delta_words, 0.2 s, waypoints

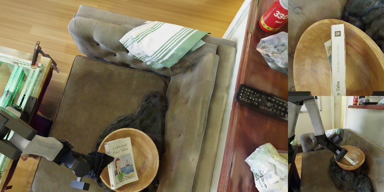R -147 1058 9, 66 71 -24, -72 69 4, 21. Camera 1023, 0 97 26, 100 0 0

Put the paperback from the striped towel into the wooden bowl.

R left 14 down 25 away 7 tipaway 1 tipleft 3 close 21
